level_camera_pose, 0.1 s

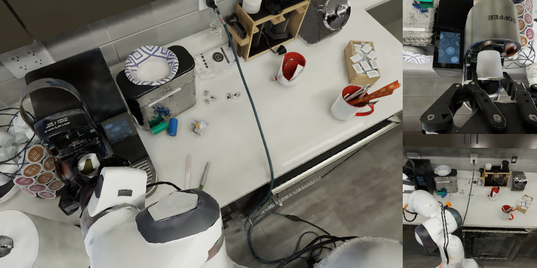R -227 534 185, -50 56 67, -80 0 -60, 44. Camera 902, 0 90 43, 100 0 0
R443634296450556567420500440044

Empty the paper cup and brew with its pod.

R436634299448553567421500438004
